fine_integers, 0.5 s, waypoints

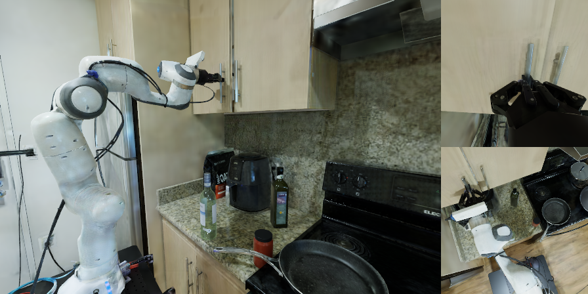R 638 111 758, 100 3 0, 3 -100 0, 13. Camera -39 -740 550, 61 78 -14, 79 -62 -2
63760,11097,75813,-22049,-338,-22055,1341

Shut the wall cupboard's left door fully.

66040,11089,76413,-22015,-419,-22100,20
